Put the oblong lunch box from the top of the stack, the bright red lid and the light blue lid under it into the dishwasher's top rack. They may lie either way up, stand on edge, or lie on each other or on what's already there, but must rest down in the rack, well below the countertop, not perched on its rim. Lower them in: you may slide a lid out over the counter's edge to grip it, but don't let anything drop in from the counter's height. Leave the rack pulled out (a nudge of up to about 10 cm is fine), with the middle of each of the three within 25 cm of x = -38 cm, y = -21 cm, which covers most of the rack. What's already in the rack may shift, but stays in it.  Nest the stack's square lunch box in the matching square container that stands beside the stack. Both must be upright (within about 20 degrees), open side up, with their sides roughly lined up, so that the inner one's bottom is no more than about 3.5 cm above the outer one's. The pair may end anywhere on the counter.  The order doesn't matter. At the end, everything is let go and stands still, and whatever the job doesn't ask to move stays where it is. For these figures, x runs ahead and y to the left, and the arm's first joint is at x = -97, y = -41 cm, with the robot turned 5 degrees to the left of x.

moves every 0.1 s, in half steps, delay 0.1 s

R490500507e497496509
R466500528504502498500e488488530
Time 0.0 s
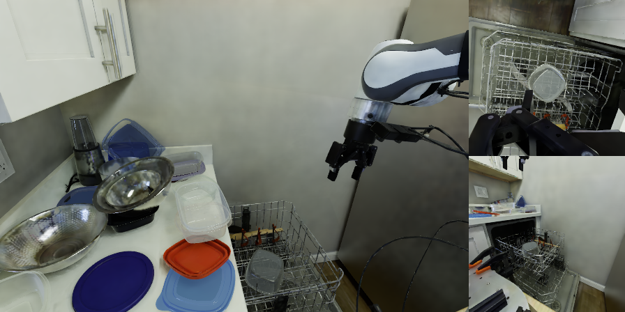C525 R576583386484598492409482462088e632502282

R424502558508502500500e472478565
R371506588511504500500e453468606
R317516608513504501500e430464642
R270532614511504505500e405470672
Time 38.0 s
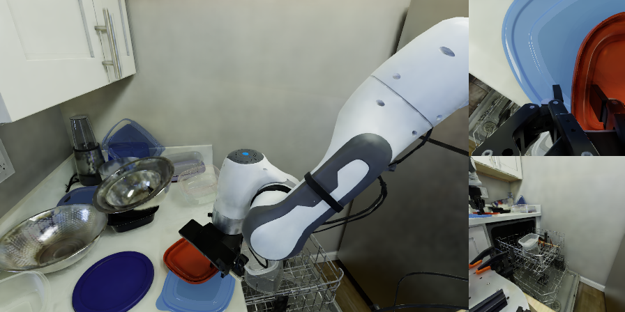C525 R492634356484598506422483561029e593503321

R486508506499502501476
R489508506500500500482
R500482506500502500482
R510458504499502499482
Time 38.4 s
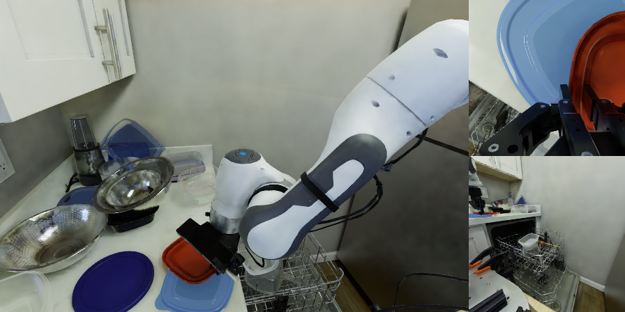C525 R490634357483598507423483561018e592503322

R545432528496518496490
R578410551493532493490
R609392571491544492490
R624384578490550493490
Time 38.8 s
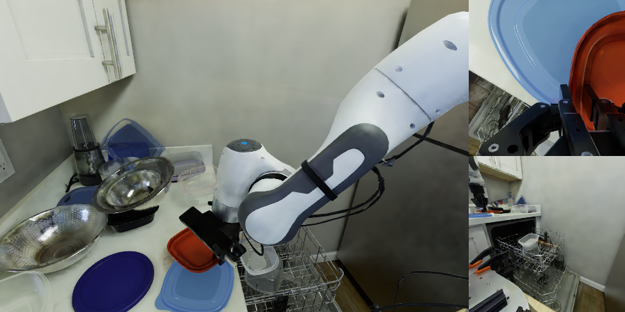C525 R493628363485599507428484568018e595502321

R599412546491536495490
R602416538491536495490
R604420535489540495490
R590436524489534495490
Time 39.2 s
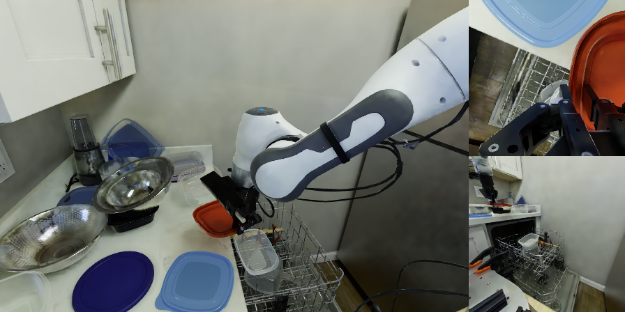C525 R506616376489599508444488582018e605499317

R571448512490524496490
R545466490493512499490
R525480477493506499490
R517486473494504500490
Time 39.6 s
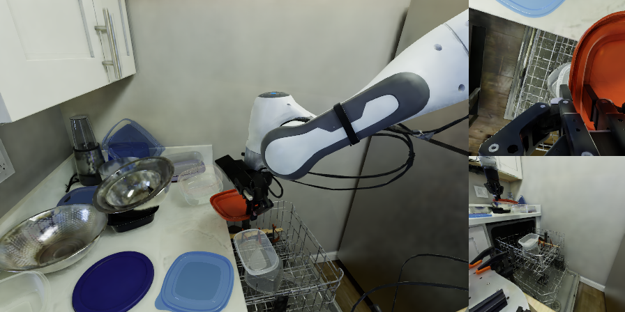C525 R514610382491599507453490588018e610498315

R517488473493502499490
R516488471494502500490
R516488471494500500490
R515488475
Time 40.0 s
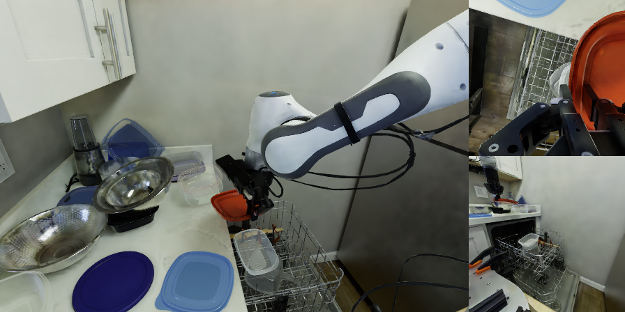C525 R514610382492599506455491589018e610498314

R512490481
R508494488
R504498496
hold
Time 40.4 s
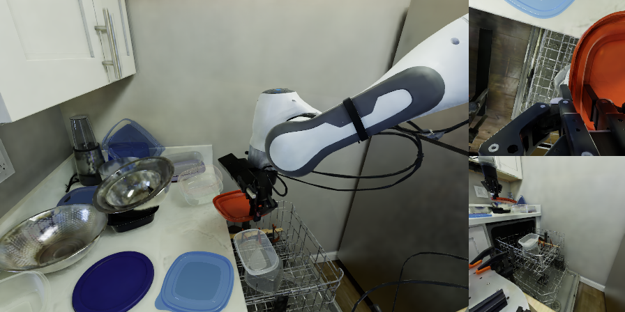C525 R516608379492600505455492589018e613497312

R499504501
R497504503
R496502504
R496502504
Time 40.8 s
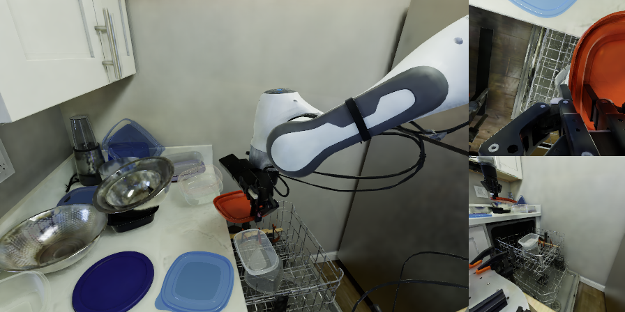C525 R517608378492600505454492589018e613497312

R496502504
R496502504
R496502504
R496502504
R511524518499504499490
R527546533
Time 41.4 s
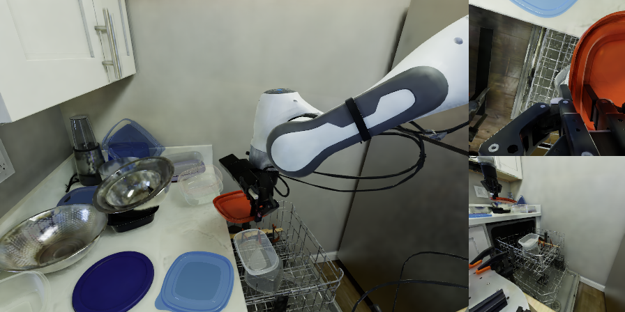C525 R517608378492600504454492588018e613497312

R543564545499506499490
R537560543
R540564543500506500490
R538564541501506501490
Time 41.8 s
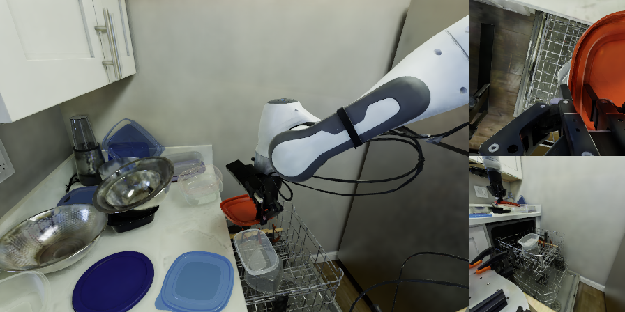C525 R522615383494600503456495590018e611498315

R544570544501508501490
R538558538
R540562540501506501490
R540562543501506501490
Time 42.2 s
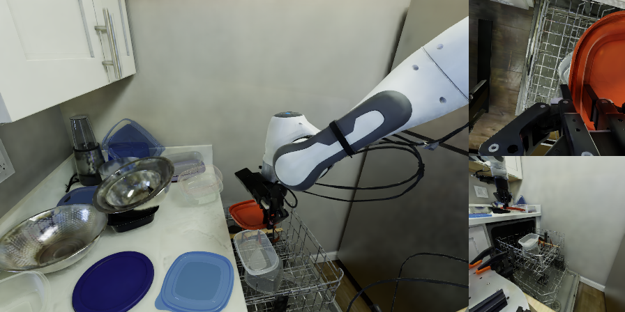C525 R529624389495600502459496591018e608499319

R543568545500506500490
R537558537
R537562540500504500490
R538564541501504501490
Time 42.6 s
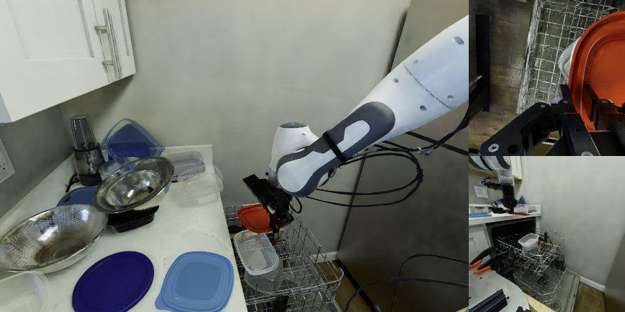C525 R535633395496600501462497592018e605500324

R544570547501506501490
R538560538
R540562540501506501490
R540564540503506500490
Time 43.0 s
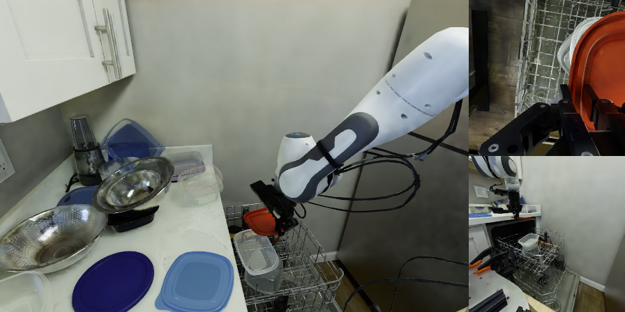C525 R541642400496600501465498594018e602502330

R543570545501506499490
R537560540
R537562543500504500490
R536564547501504501490
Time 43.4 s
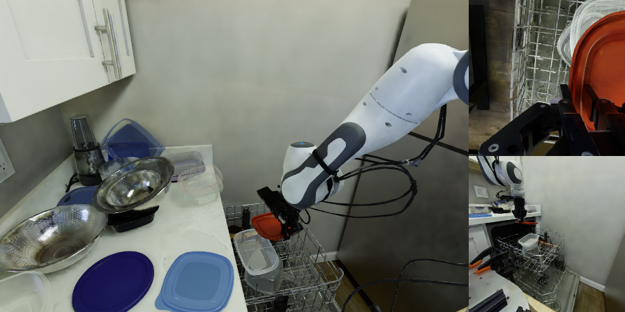C525 R548651405497600500468499595018e598505336

R540568554501506501490
R531558548
R533562550501504499490
R534566551501504499490
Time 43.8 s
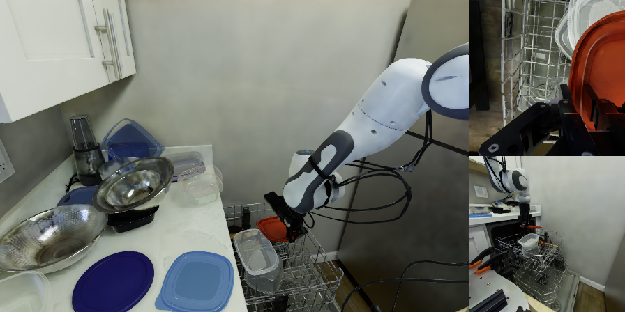C525 R555660410497600499470500596018e596509343

R537572554501504499490
R531562548
R533564550501504499490
R534566551501506499490
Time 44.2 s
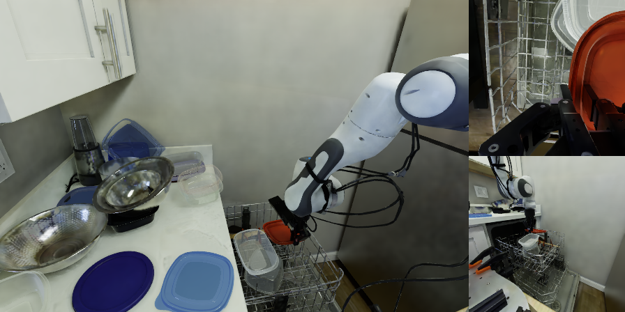C525 R561668416498600498473501596018e594514351

R539572555501506499490
R531562548
R533566550503504500490
R533570550503504500490
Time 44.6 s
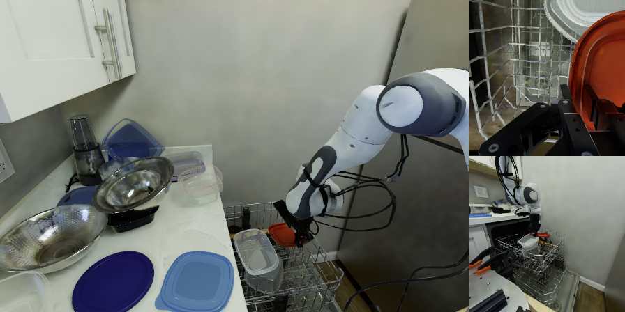C525 R568677422500600498476502597018e593521358

R534574551501506501490
R527564544
R517574538
R507584531
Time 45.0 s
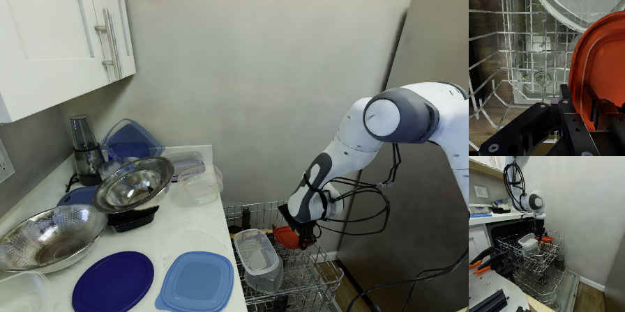C525 R574686427500600497479503598018e593528366

R501596525501500501490
R495584520
R492582517
R489578515
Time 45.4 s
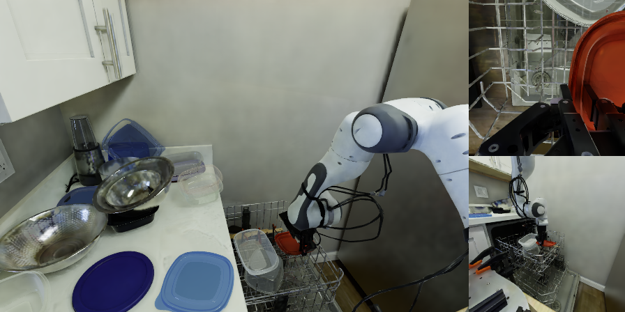C525 R576698429501600496479504598018e592537372

R488562513
R489550512
R489530512
R492518509
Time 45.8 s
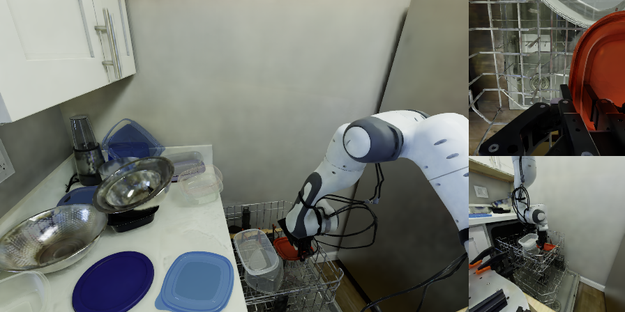C525 R576706430501600497479503598018e591544376

R493512504503500503515
R493510502501500501515
R494510500501500501515
R493508502501500501507
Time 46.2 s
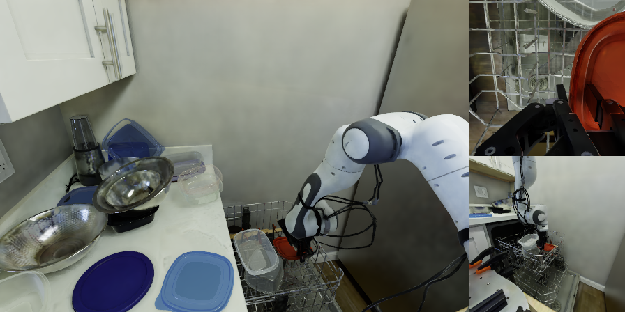C525 R576707431501600497479503598030e591545376

R494506503
R494502503
R496466496
R494430489500496500500
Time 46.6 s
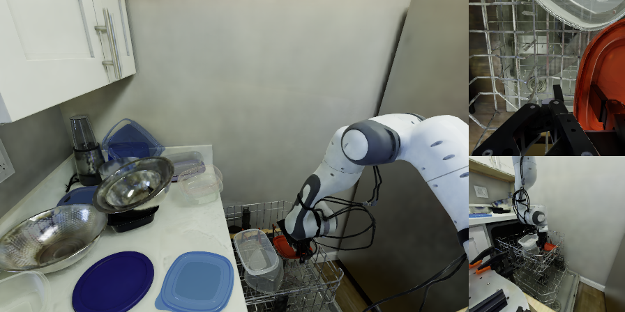C525 R575708431500600498479502598034e590545376

R465398467500484500500
R437374441499470499500
R415360415496458496500
R438390420493466493500
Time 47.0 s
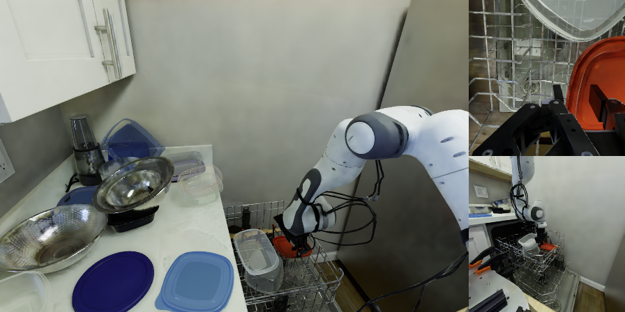C525 R569699431498600500472499596034e590539372

R440390414493464493500
R446390417494462492500
R439382413493456490500
R429372409493452490500
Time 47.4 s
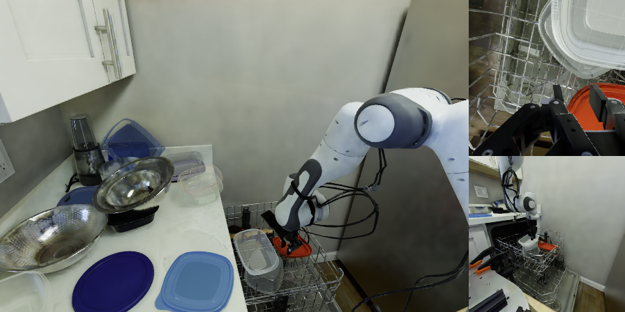C525 R555685422499600499455500589034e587528362

R422366405494450492500
R422364405495450490500
R426366406495450490500
R429370409497452489500
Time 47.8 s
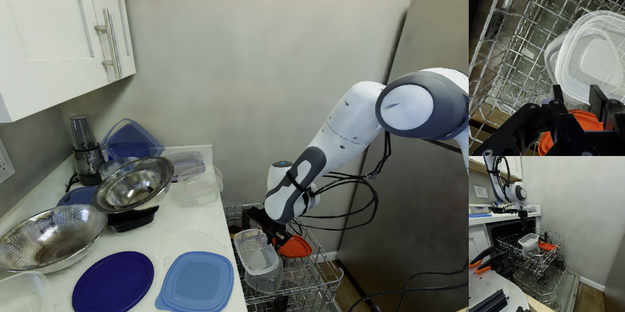C525 R538669412500600498434502575034e586518351

R431372413498452490500
R431374419498452490500
R428376422498450490500
R427376426498450490500
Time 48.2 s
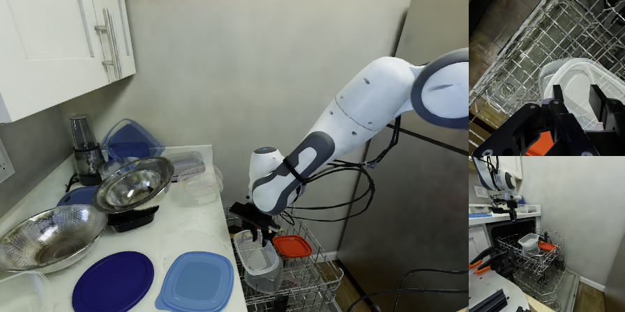C525 R523652400502600497418503557034e588511341

R425378430500450489500
R424380432500452489500
R423382433500454489500
R429406439501462490500
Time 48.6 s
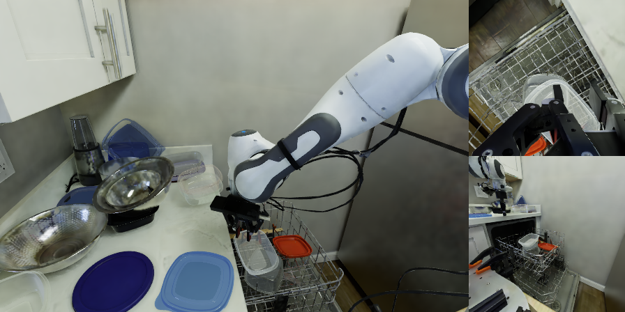C525 R508636389504600497407504535034e589508334

R435428447501472490500
R443448452502480489500
R464468469502486489500
R458482469504492490500
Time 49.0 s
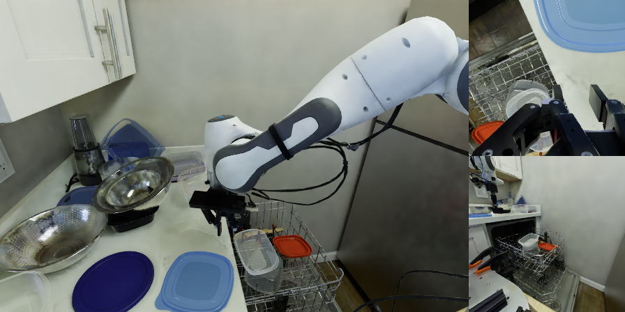C525 R495625379504600497402505521034e588507331

R451494468504496490500
R438498461504500490500
R448498468504502490500
R445498465504504490500
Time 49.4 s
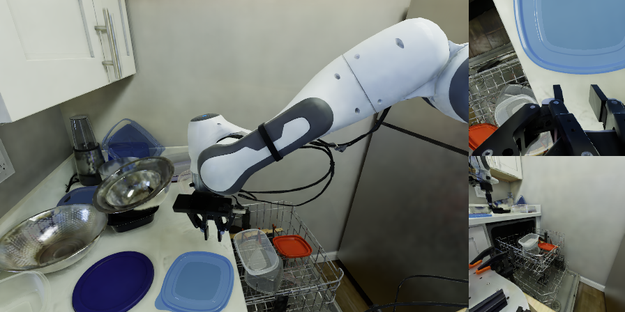C525 R486623373504600497401505516034e584509331

R442498465504506490500
R435498461504506490500
R447498469504506490500
R445498468505506489500
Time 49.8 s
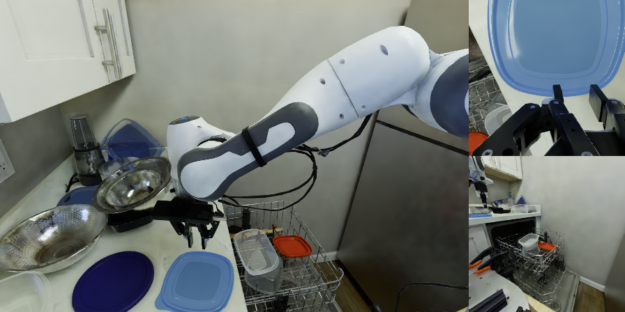C525 R476624366504600496401505516034e578513332

R448498473507506490500
R450498475507506490500
R455498477507508490500
R465498481507508490500
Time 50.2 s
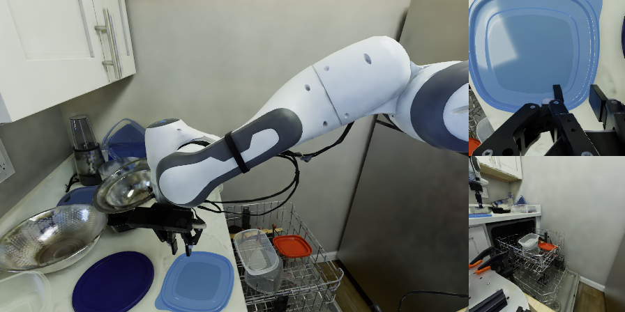C525 R466624360505600496401505515034e573517332

R478498491507506490500
R486496495507506490500
R490496496508506491500
R491496497508506491500
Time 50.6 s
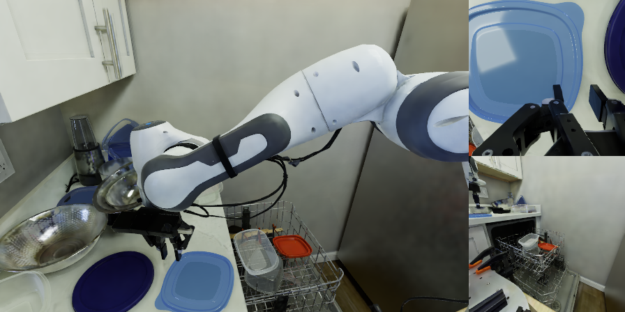C525 R461624357505600495401506515034e569520332

R493496496508506491500
R494496495507506490500
R494496495507506490500
R496496496508506491500
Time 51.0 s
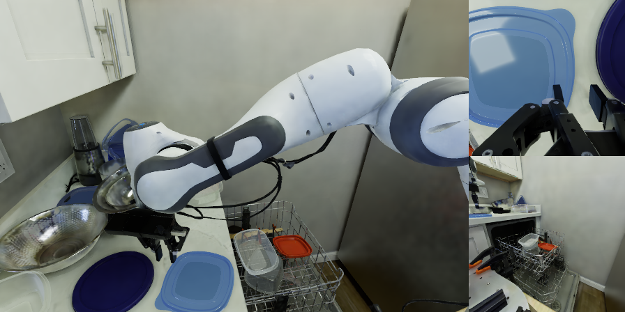C525 R458624356505600495401506515034e567522332

R500496500508506491500
R506496503508506491500
R511496505508506491500
R513494507508508491500
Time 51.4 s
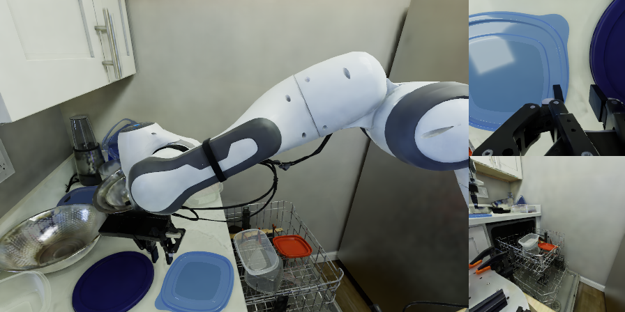C525 R456624355505600495401506515034e566523332

R514494505508508491500
R514494505508506491500
R510496504507504493500
R509496503504504496500
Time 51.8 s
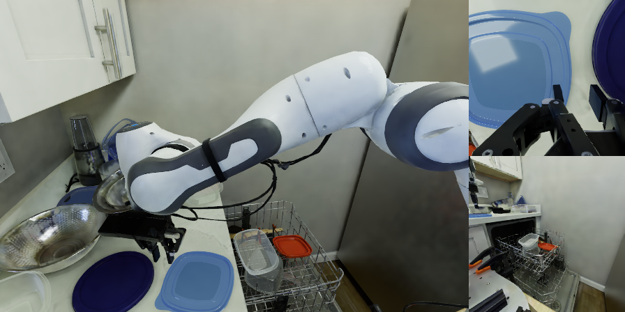C525 R457624355507600497402507517034e566523332

R504498504
R502500504
R502500504
hold
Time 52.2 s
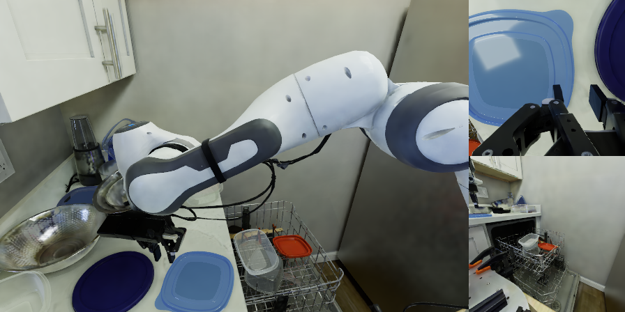C525 R458623355508600498402509519034e565523331

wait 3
R499530499
R497560500
R496582502
R494588503
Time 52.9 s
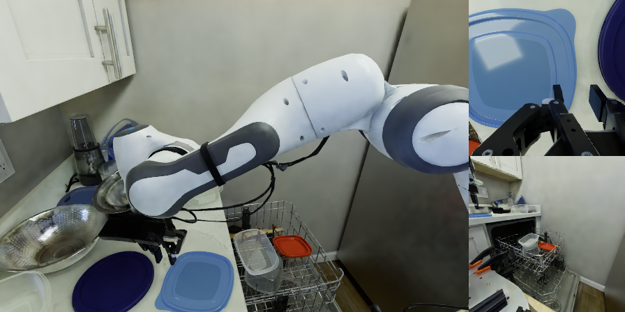C525 R458627355510599498402510519034e564524332

R494582503
R496558502
R497536500
R497516500
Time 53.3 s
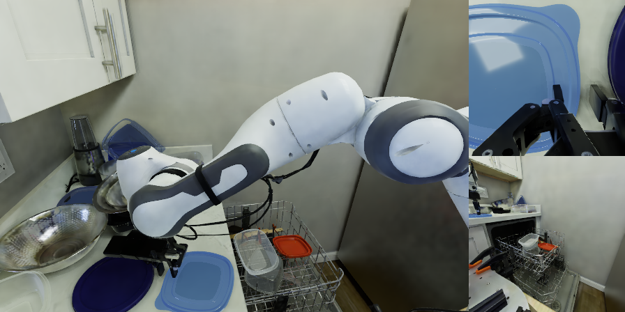C525 R458638356511599497402511519034e561528333

R497510500
R497510500503498506467
R497510500503498506467
R501512499502500504471
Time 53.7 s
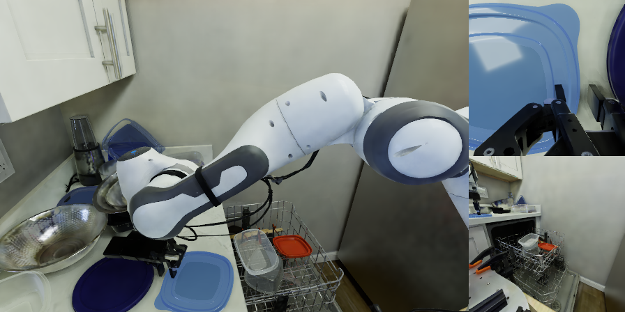C525 R458638356510599498402510518025e561529333

R506512497500500503481
R507514498499500501491
R508514497500500500492
R508512497500500500492
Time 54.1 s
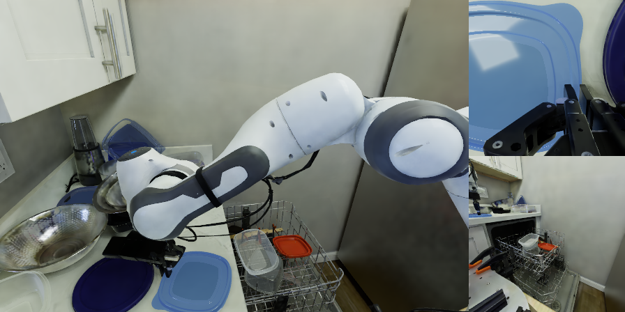C525 R457638356509600498402509518009e561528333

R508512497500500500492
R514488500
R521464501500496500492
R556438522499480501492
R591412544496464504492
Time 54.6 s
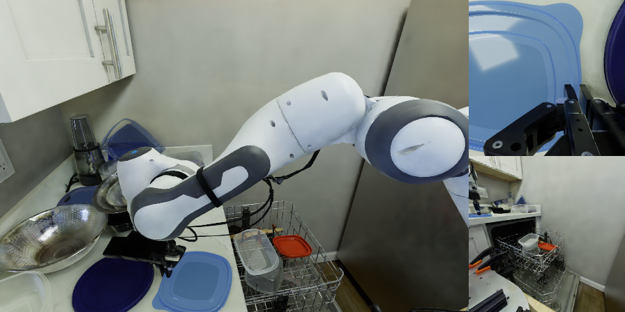C525 R458637356509600499402509517009e562527333

R618394564495450506492
R601410548495460506492
R606412542493458507492
R610414534493452507492
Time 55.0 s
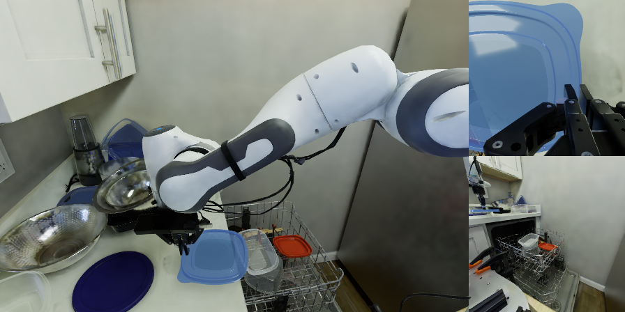C525 R470627366508600500400508500009e572518333

R620408538490444507492
R600420531493454507492
R573438516493468507492
R542460496496480504492
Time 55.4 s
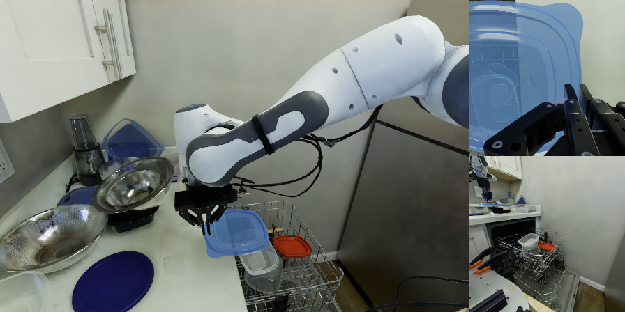C525 R484617374506600500402506479009e583510331

R518478484494486503492
R506486481494490503492
R501486484494492503492
R500484489496494504492
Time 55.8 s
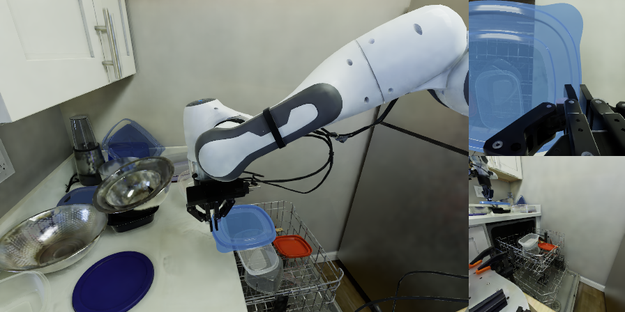C525 R488615374507600500403506475009e587507329

R500482492496494504492
R500484494496494504492
R503488497
R503492497
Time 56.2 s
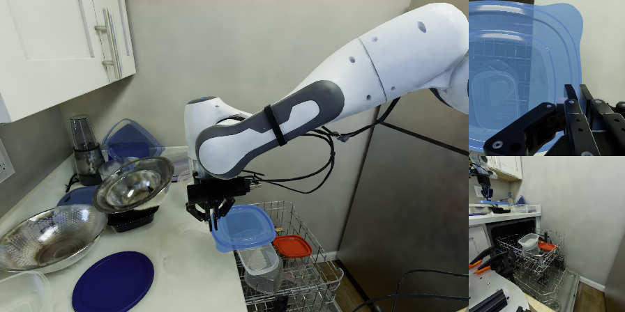C525 R487613373505600498404504472009e588507329

hold
hold
hold
hold
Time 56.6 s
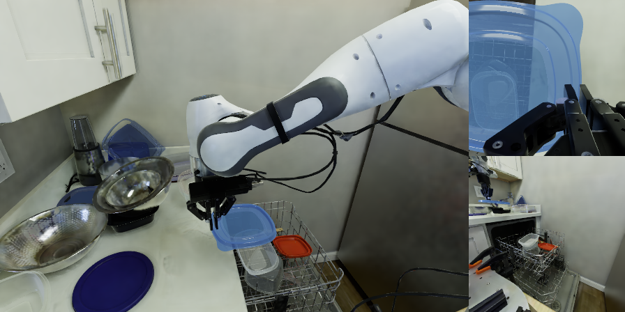C525 R488612373504600498404503471009e589506329

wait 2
R519518515499492501492
R539536528499482501492
R559550542497474503492
R555544538499476504492
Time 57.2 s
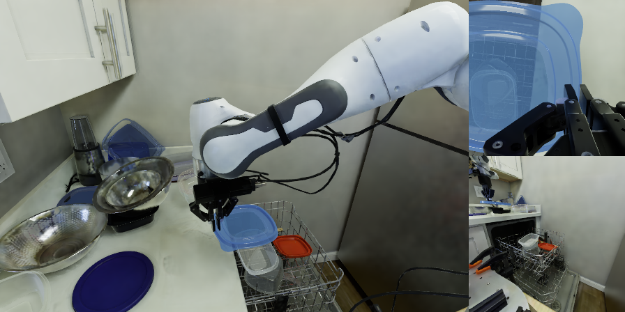C525 R490615375504600497406503466009e589506329

R558544538499474504492
R559542536497472506492
R566546537497468506492
R555538532499474504492
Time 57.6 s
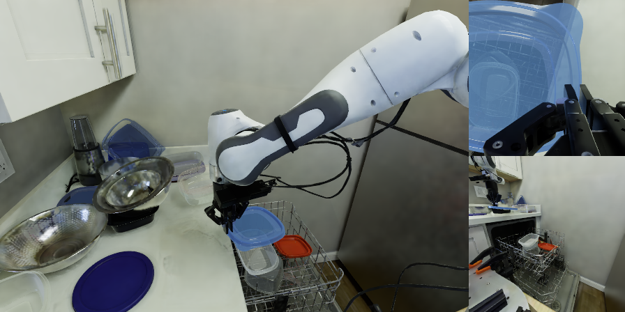C525 R499623381503600495411501454009e591506331

R556540533499474504492
R556540533499472504492
R562546539499468507492
R552538535500472506492
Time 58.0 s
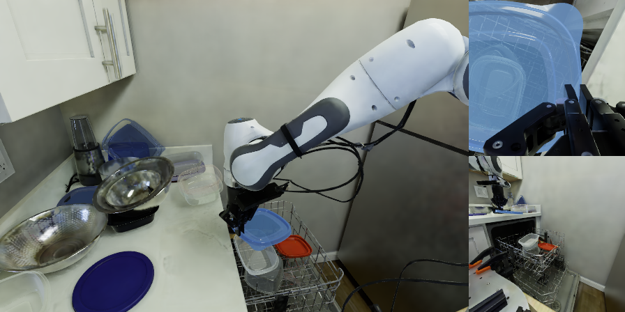C525 R508630386502600494418498442009e593506332

R554540536499472504492
R554542536499470504492
R557548539497468506492
R546544535497474506492
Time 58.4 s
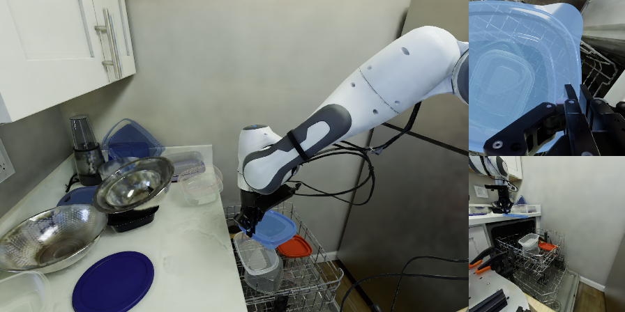C525 R517636391501600493428496431009e595506334

R547548538497472506492
R547552541497470506492
R551560545497468506492
R541552538499474504492
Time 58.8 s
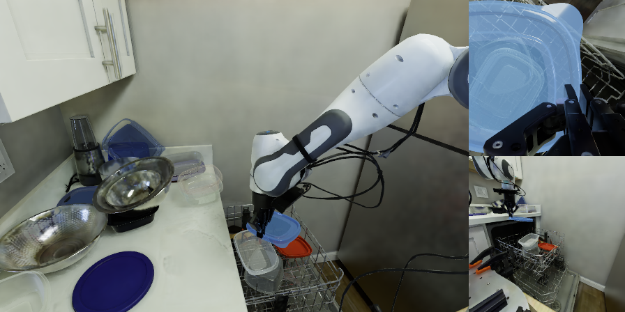C525 R526642396500600491438493422009e596506337

R544554541497472506492
R545556542497470506492
R550560546497468506492
R541552541497474503492
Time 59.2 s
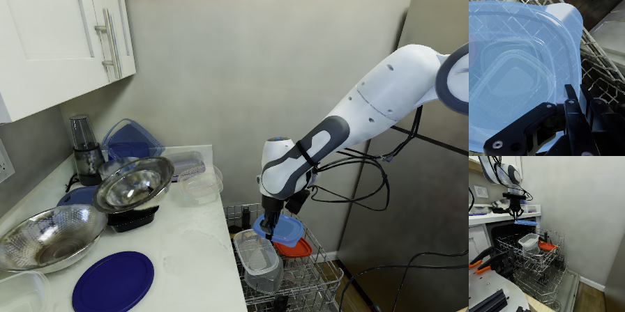C525 R534649402499599490450491414009e597508342

R542554542496472504492
R544556544497470506492
R550562552497466506492
R540554545499472504492
